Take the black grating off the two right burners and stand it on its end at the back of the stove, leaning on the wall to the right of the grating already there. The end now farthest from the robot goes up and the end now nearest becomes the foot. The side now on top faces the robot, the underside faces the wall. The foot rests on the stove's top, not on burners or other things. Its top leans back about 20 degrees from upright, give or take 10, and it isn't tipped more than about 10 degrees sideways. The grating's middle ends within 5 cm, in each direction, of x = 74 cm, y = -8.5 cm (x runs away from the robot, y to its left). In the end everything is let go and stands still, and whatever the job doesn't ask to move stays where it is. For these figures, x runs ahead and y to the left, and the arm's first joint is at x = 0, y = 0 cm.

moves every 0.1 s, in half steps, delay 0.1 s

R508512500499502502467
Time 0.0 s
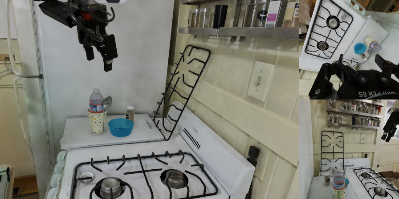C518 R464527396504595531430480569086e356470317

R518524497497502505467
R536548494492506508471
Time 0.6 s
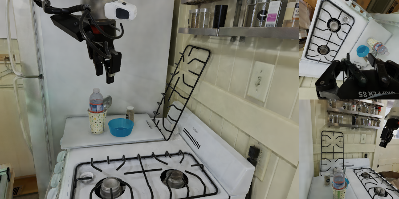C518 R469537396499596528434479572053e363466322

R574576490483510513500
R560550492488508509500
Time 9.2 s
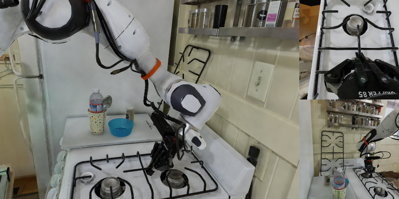C518 R506613391446583487476500597007e444494371

R484394496510500462493
R474382497511500458492
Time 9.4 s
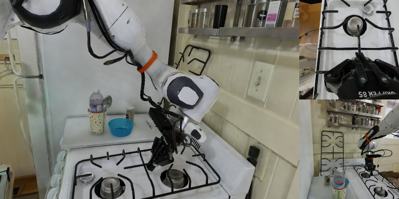C518 R506607391452587488476499597007e439487368

R465378495511502456492
R459378494511504456493
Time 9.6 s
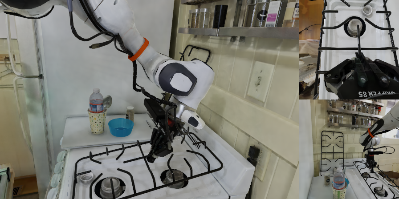C518 R506598390460591490474499597007e431479365

R459378494512504453492
R466382497512504453492
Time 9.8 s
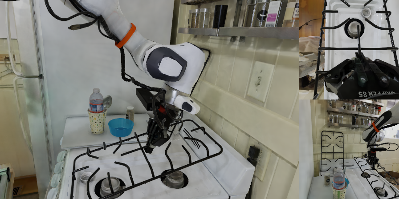C518 R503589390469595492474500596007e421472360

R475384499514504453492
R497398505515504455492
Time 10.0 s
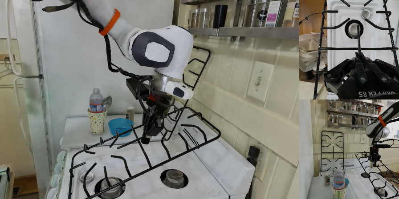C518 R500581389479598494473500596007e411466354

R520410511517504454492
R535436515514504461493
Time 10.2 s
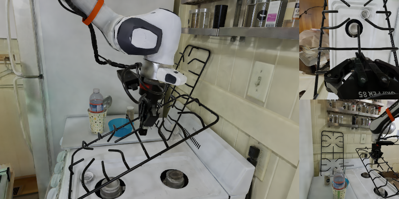C518 R498573388488599497473500596007e403463348

R543456520512504468492
R539476521508506477492
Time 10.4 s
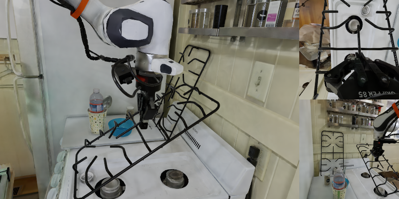C518 R499568388496600500472499596007e397461344

R536486519506506484492
R534490520505506486492
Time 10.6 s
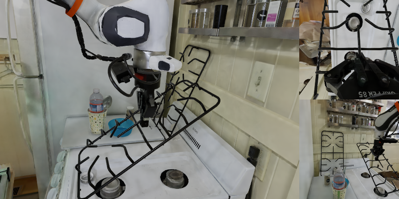C518 R499567388499600501472499596007e395461343

R534488520503504489492
R534486520503504489492
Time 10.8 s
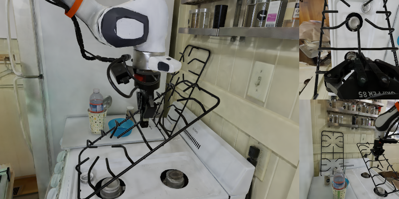C518 R499568388500600501472499596007e395461342

R535484522503504489492
R530486519504504491492
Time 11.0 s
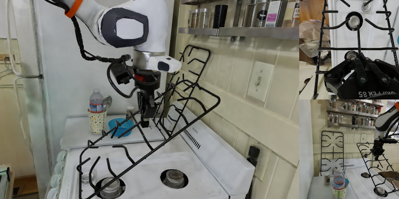C518 R500567388501600501473499596007e395461342

R522490513502504493492
R516494506
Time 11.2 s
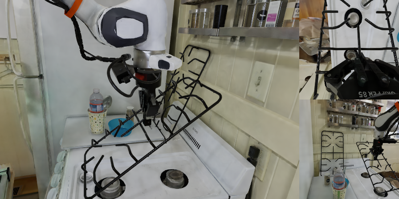C518 R502566390504600502474499596007e395461343

R511498501
R506502500
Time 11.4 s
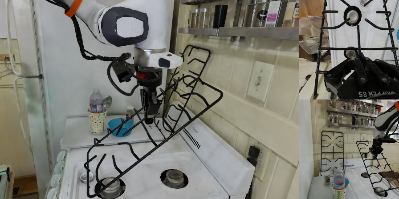C518 R503566390505600503474499597007e395461343

R504504499
R504506499
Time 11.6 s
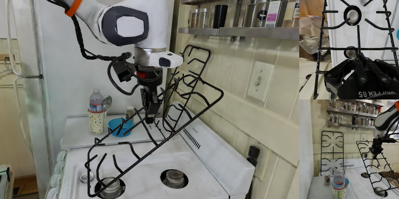C518 R503565390505600503475499597007e395461343

R502504499
hold
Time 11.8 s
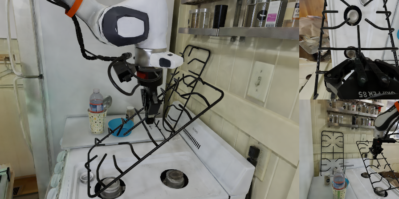C518 R503566390505600503475499597007e396461343

hold
hold
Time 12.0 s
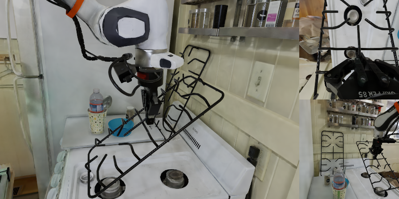C518 R504566390505600502475499597007e396461343

R511492503501500498492
R520488505502500493493
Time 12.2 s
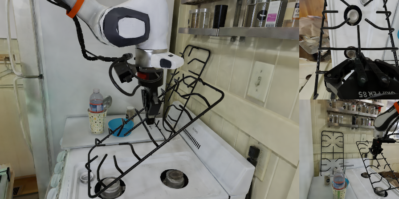C518 R504566390505600502475499597007e396461343

R546476510504500484493
R567466517508500475493
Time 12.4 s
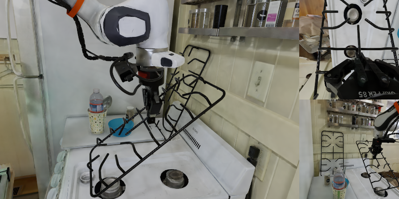C518 R505565391507600503475499597007e396461343

R560470515506500478493
R568470515506500478492
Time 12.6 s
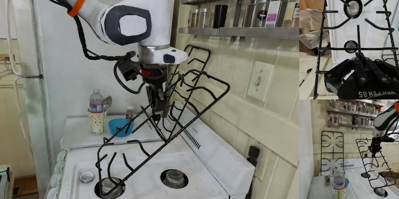C518 R510562392513599505474499597007e397461343

R575472517506500476492
R573476516506500476492
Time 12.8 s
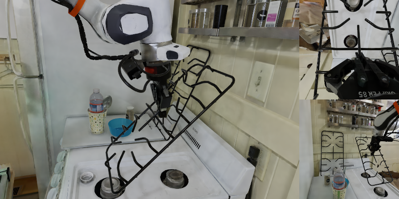C518 R515560393519598507474498597007e397461344

R581478517506500476493
R588482518508500475493
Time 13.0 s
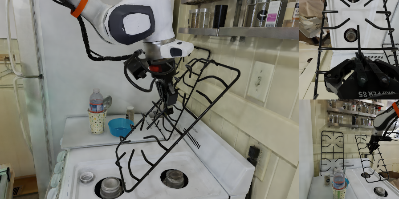C518 R520558395525596508474498597007e398462345

R585484516506500478492
R592488517506500478492
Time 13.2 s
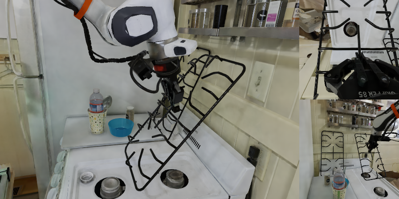C518 R526556396531595510474498597007e400462346

R596492520506500478492
R592494517506498478492
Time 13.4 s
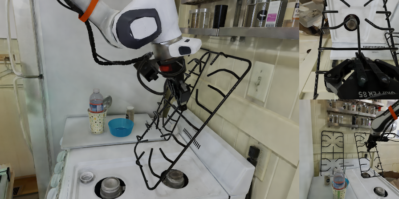C518 R532555398536593511474498597007e403463348

R596496518506498478492
R600496518508498475492
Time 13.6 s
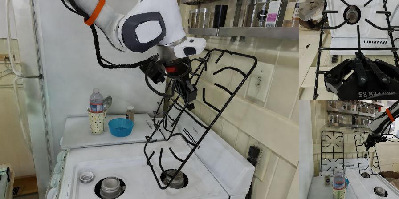C518 R538555399541591512475499597007e406464350

R594496518508498477492
R598498519508498475492
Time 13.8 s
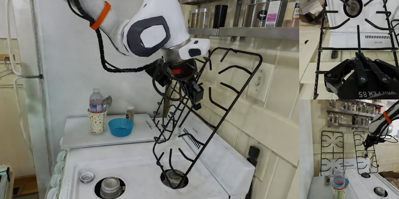C518 R544555401546588513475499597007e409465352

R598500517508496475492
R593500514508496477492
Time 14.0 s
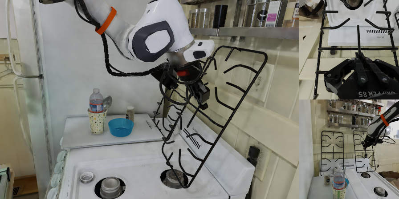C518 R550555403551585514475499597007e413466354

R572500507505496482492
R555512504503496489492
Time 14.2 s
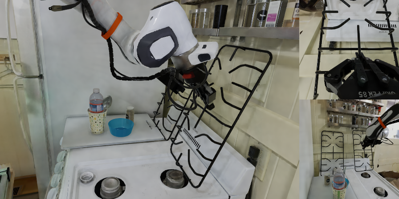C518 R556555404555582515475499597007e416468357

R540518504502496493493
R534522503503496495492
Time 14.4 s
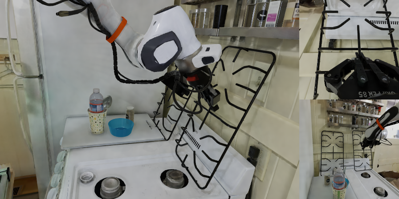C518 R559557404556581515475499597007e419470358

R530520502503496495492
R527518501503496495492
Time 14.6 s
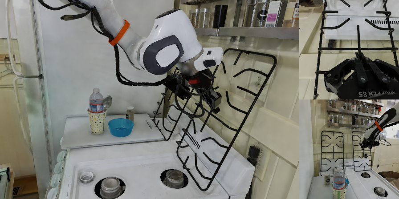C518 R560559405556581515475499597007e421471359

R525512500503496495492
R522510498503496495492
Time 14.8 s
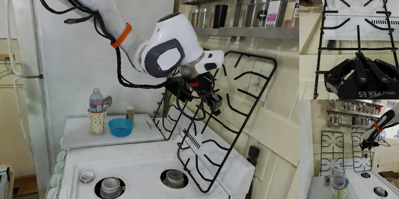C518 R561561405556581515475499597007e422472360

R520510497503498497492
R518510497
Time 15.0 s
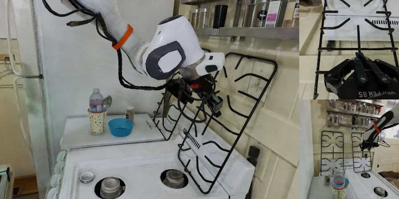C518 R562562405556581515475499597007e423473361

R515508496
R512506497
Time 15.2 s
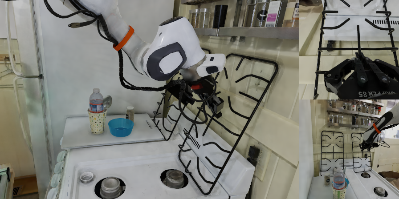C518 R563563405556581515475499597007e424473361

R512506497
R512506497
R512506497
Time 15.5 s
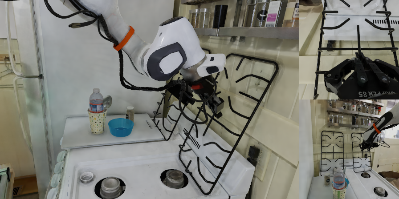C518 R563563405556581515475499597007e424473361

R510506497
R505506497
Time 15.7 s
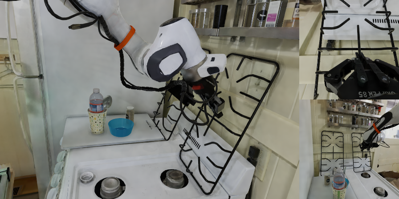C518 R564563405557581516474498597007e424473361

R503508497
R501508496
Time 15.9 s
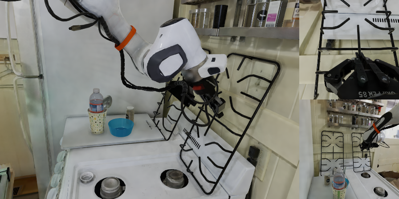C518 R564563405557580517474498597007e425473361

R501508496
R501508496500498500518
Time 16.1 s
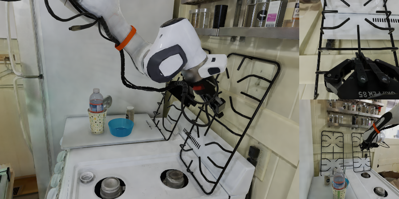C518 R564563406557580517474498597007e425473361

R501508496500498500518
R501508496498500501518
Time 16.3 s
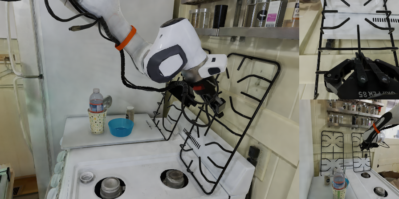C518 R565562406558580518474498596012e425473361

R493520496497500505508
R487526497497500505500
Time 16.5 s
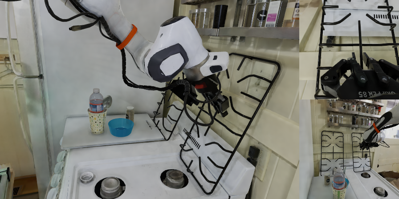C518 R566560405559579518474498596026e425474361

R487524497497500505500
R487518499
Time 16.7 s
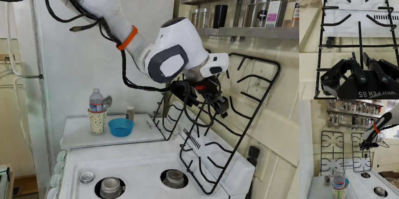C518 R566562405558579518474498596026e425474361

R487510499
R489502499
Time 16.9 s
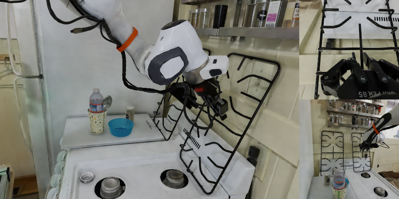C518 R566564405558580517474498596026e426474361

R491498498
R493496498
